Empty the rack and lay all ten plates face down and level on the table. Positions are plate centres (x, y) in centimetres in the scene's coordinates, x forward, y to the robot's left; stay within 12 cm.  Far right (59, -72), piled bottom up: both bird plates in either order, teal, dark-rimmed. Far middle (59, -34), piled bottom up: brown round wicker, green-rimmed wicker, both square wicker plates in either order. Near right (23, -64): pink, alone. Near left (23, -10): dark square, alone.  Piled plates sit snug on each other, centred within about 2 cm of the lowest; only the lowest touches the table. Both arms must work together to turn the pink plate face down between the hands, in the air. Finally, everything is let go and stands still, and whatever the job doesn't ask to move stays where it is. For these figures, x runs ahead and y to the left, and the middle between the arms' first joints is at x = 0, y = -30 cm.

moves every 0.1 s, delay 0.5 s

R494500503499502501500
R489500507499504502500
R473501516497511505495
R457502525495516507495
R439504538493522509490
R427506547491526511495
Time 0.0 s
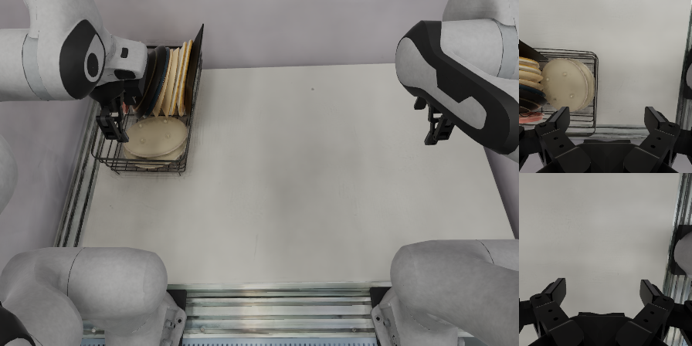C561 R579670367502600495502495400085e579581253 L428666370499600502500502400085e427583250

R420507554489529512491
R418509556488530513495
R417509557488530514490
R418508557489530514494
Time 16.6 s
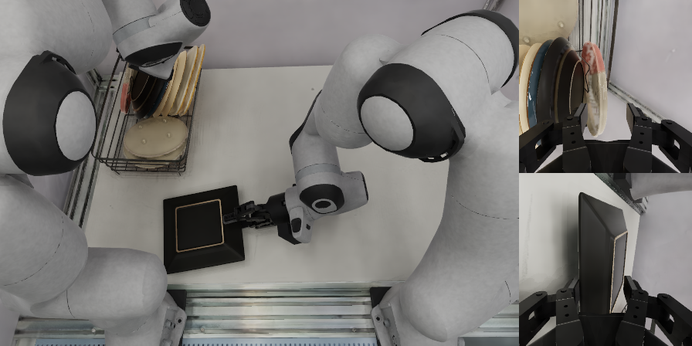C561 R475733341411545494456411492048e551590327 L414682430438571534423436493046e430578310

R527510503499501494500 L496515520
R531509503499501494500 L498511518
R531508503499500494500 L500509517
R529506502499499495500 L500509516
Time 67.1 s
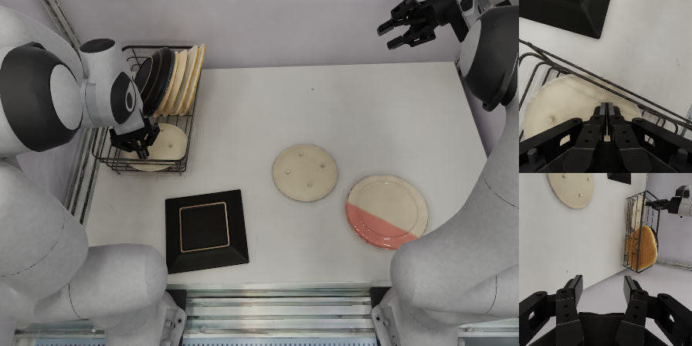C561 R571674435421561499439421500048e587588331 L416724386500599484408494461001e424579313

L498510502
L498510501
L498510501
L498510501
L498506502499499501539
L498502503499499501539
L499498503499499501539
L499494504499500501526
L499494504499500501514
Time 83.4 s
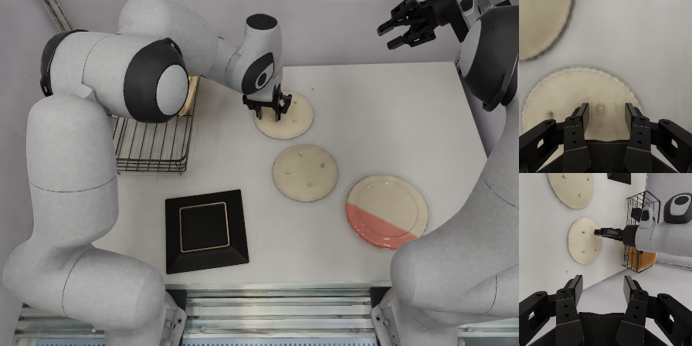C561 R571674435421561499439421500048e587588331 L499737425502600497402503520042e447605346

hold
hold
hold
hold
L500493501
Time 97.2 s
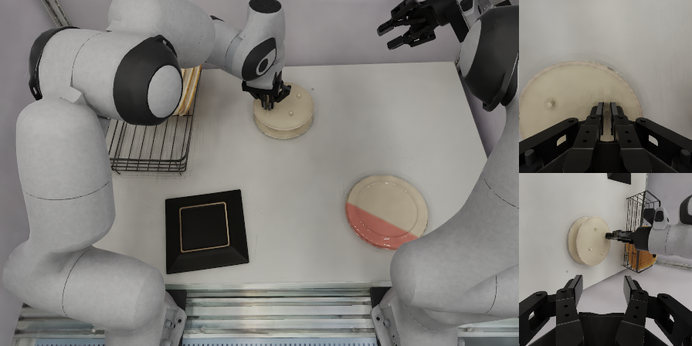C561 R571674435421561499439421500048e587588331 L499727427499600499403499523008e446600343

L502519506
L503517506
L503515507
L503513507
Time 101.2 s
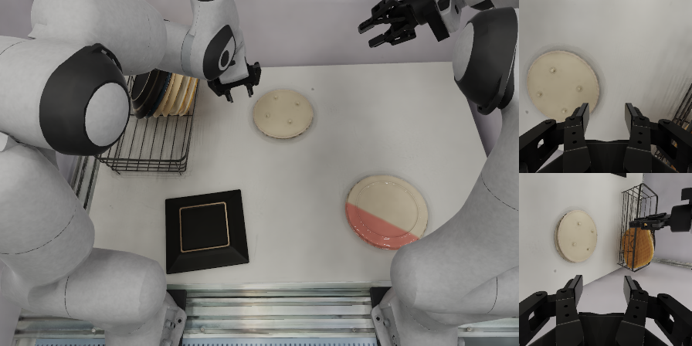C561 R557675438420560500440420500048e583587331 L479703418509599509405512471042e436582318

R415509511500502502500 L441458469509463489500
R414511513499502502500 L441459470509464489500
R412512517499502502500 L442459470509464489500
R414512521499502502500 L443460470509464489500
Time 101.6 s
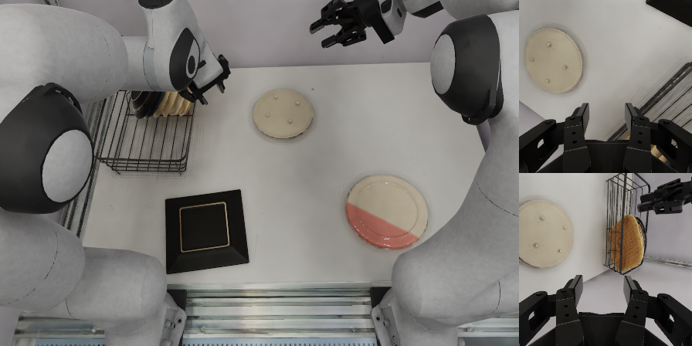C561 R528676441419559503441419502048e576587331 L463692410513598518422521441042e432576298

R415512523 L444461469508464489500
R428515522500502502500 L451466470507468490500
R439518521 L458470472506472491500
R458519518 L470478476505479492500
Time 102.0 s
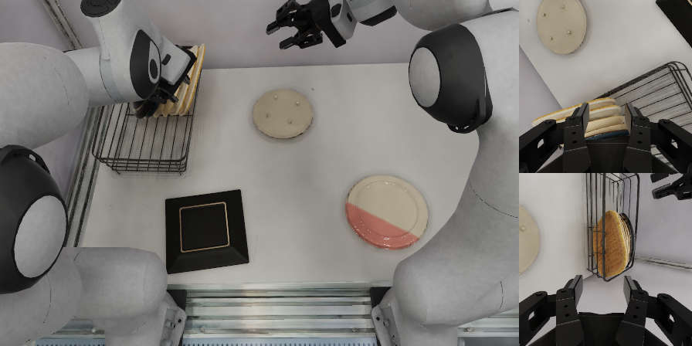C561 R502676441418557505443418504048e569588331 L446680404512595529451531419042e430575278

R471517516 L480486480504485494500
R484512515 L491493485503491495500
R491507513 L497498488503495496500
R494504511 L501501490502498496500
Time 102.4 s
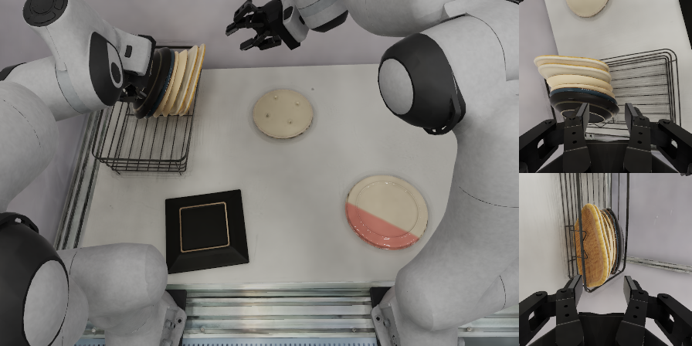C561 R478678443418556507444417505048e561593336 L429668399508592539484540410042e433579263

R495503509 L502502490502498497500
R495503508 L501501491502499497500
R495504508 L501501491502499497500
R496504507 L501500492502499498500
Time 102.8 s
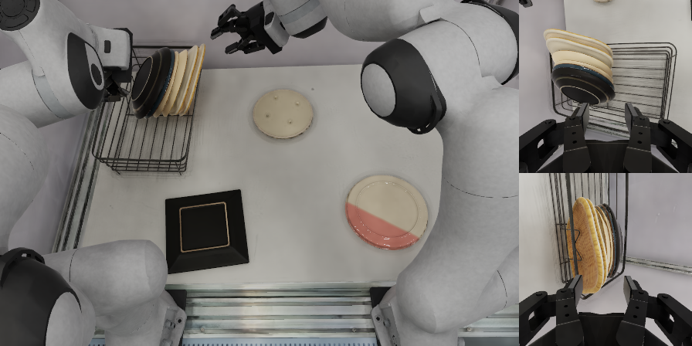C561 R469682445417556507444417506048e557597339 L422663396505590543499543410042e436581256

R496504506 L500499493
R497503503 L499499496
R498501501 L499499499
hold
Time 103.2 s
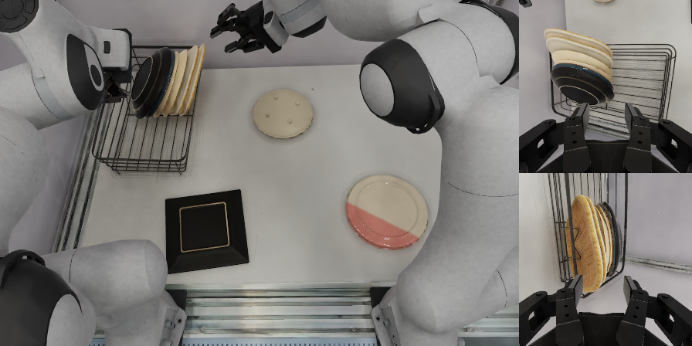C561 R469682446417556507445417506048e557598340 L422663395506590542500543409042e436582255

R500498497 L499500503
R500498497 L500501503
R501498497 L500501503
R501498497 L500501503
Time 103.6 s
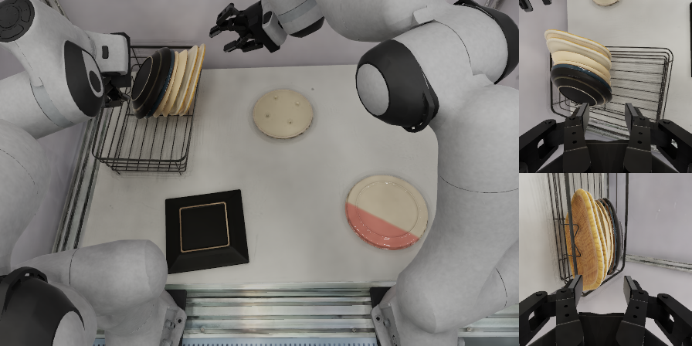C561 R468683448417555508445417506048e556600342 L422663393507590544502544410042e437583252

R502498498 L500501503
R502498498 L500501503
R502498498 L500501503
R502498498 L500501503
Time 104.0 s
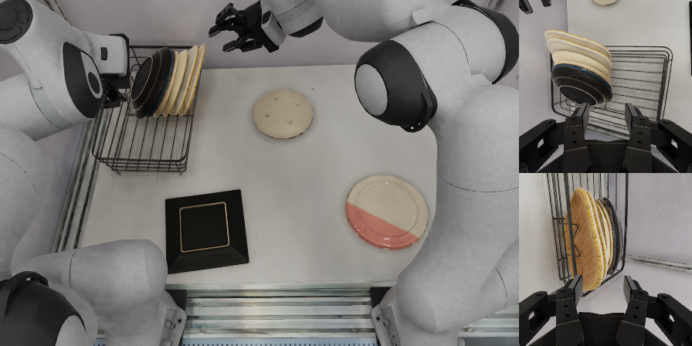C561 R468683448417555508445417505048e556600342 L422663393507589544501544410042e437583251

R502498498 L500501503
R502499498 L500501503
R502500498 L500501503
R502501498 L500501503
R502502498 L500501502
R502502498 L500500502
R501501498
L500498502
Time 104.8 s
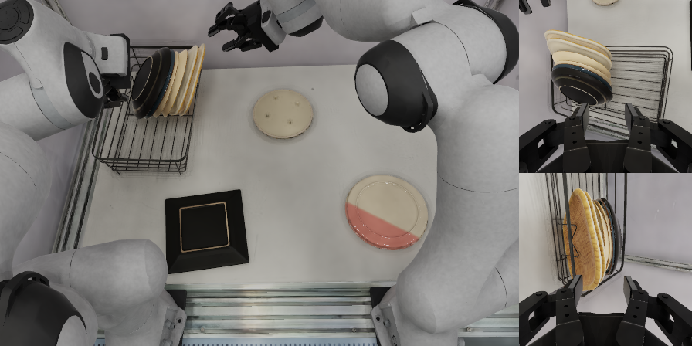C561 R468683448417555507445416505048e556600342 L422663393506589544501544410042e437583252

L500498501
hold
hold
hold
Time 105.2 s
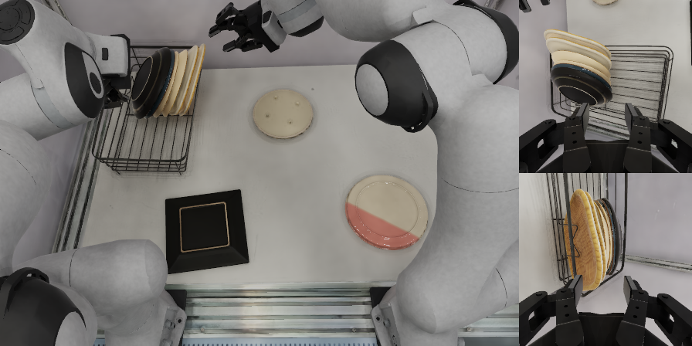C561 R468683447417555507445417506048e556600342 L422664393506590544501544410042e437583252

hold
R494504500500499500500
R489508500500498500500
R480514501500497500500
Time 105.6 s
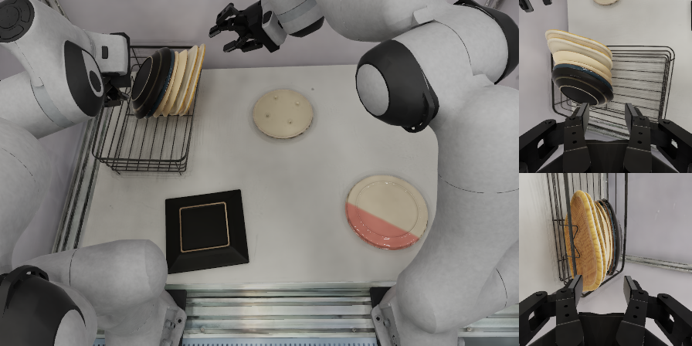C561 R468683447417555507445417506048e556599341 L422663394506589544501544410042e437583253

R472521502500496500500
R468524505501497500500
R466525509
R469523513
R473520515
R478515516
R482512515
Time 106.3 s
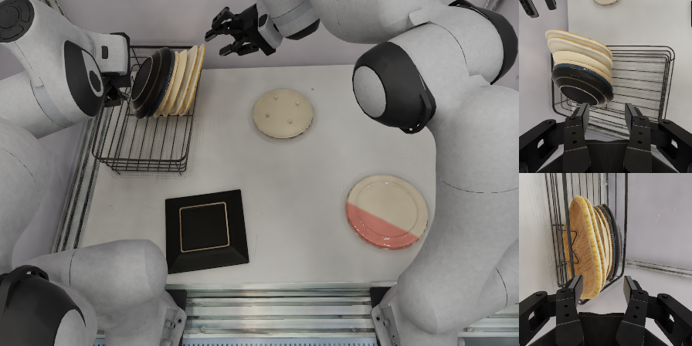C561 R465685445417555505445417505048e555600342 L422663394506589544501544410042e437583253

R486508514
R490506514
R491504513
R491502512
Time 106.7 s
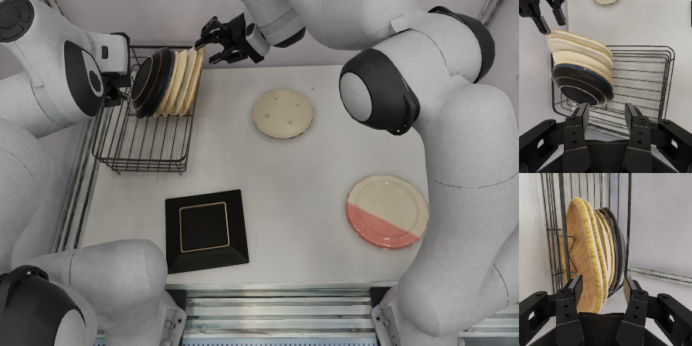C561 R457691444417556502444417504048e551605344 L422663394506589544501544410042e437583253

R491502512
R491501512
R491502511501501501460
R492503511501501500460
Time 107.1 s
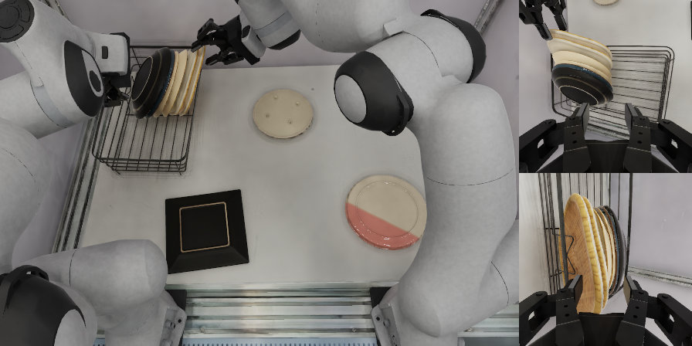C561 R455692444417556502445417504048e550607345 L422663394506590544501544410042e437583253

R493504510500501500460
R493504510500501500470
R493502511501501500484
R493500511501501500491
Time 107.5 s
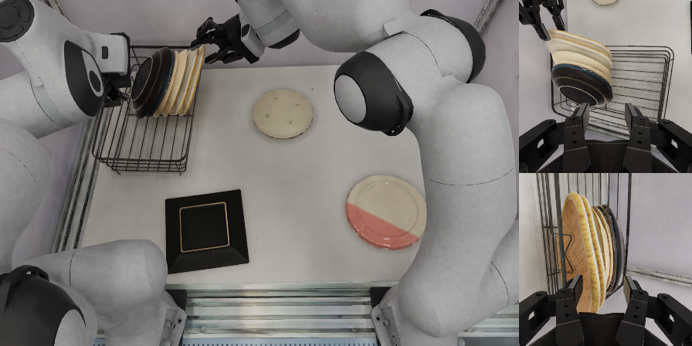C561 R455691445417555503445417503046e550607345 L422663394506590544501544410042e437583253

R493500511501501500489
R493500511501501500489
R494501510
R495501509
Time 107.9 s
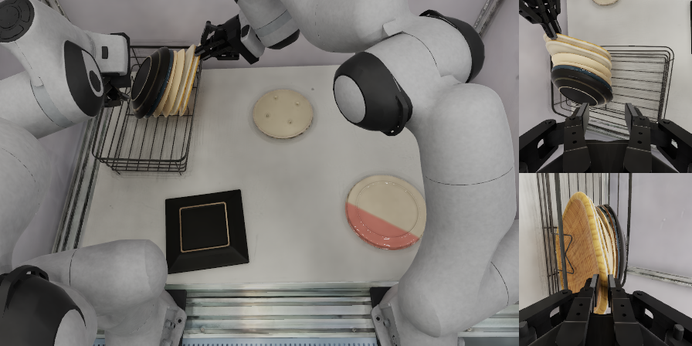C561 R455692445417555503445417503011e550607346 L422663394506590544501544410042e437583253

R496501508
R497501507
R497502506
R497502506
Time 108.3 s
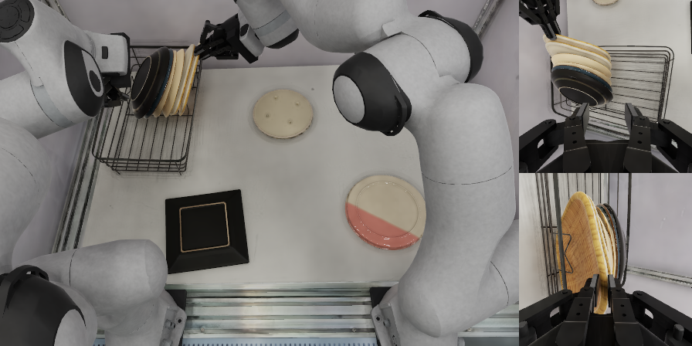C561 R454692445417556502445417504011e550608346 L422663394506590544501544410042e437583253

R497502506
R497502506
R497502505
R497502505
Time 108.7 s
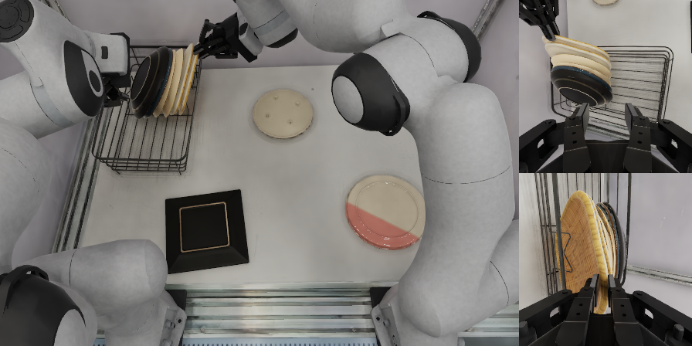C561 R454691446417555503445417503011e549608346 L422663394506590544501544410042e437583253

R497502505
R497502505
R497502505
R497502505
R497502505
R502499505
R507496505501501498490
R515492504
R523487504501501497490
R529478502501501501490
R534470500501501505490
R537461496501500509490
R539453494501500513490
R500500500500500500490
R500500500
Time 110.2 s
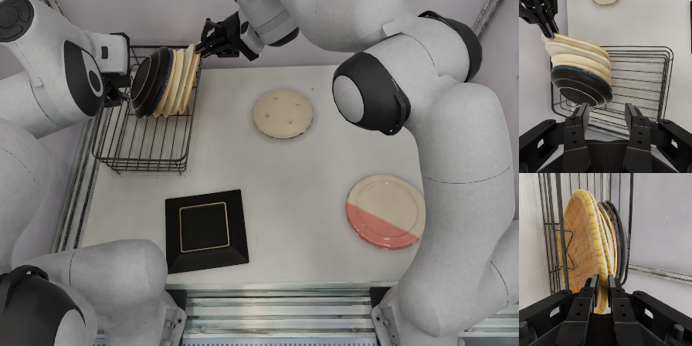C561 R456691448418557504443418504011e550608346 L422663394506590544501544410042e437583253

R493503499
R493502499
R496500500
R497497501
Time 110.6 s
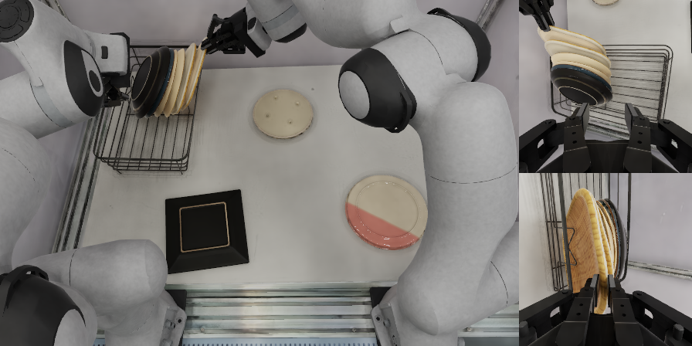C561 R460689449417555503445417505010e552607346 L422663394506590544501544410042e437583253

R498496501
R499495501
R499495501
R499496501
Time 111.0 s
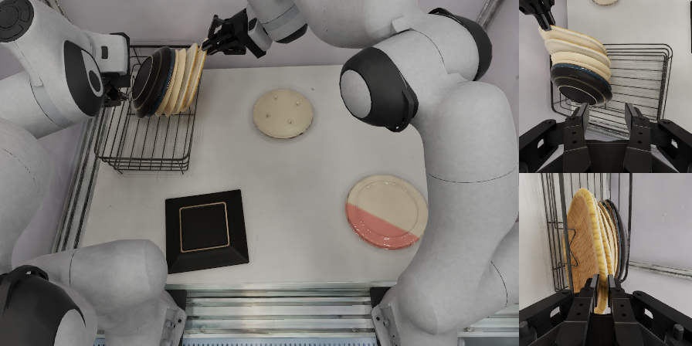C561 R459691448417556503444417505010e552607347 L422663394506590544501544410042e437583253

R499496501
R499496501
R499497500
R499498500
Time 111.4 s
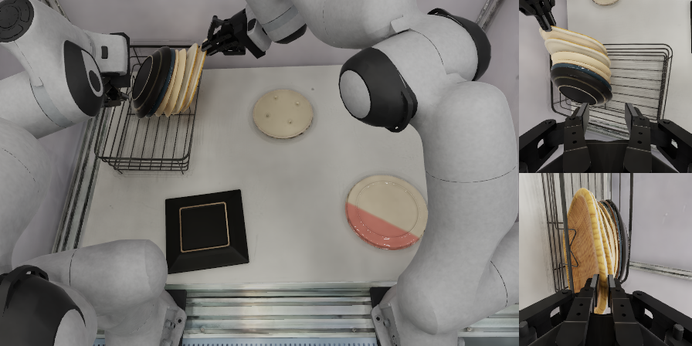C561 R459691448418557503444418505010e552607347 L422663394506590544501544410042e437583253

R499498500
R501497499
R503495499
R505493499
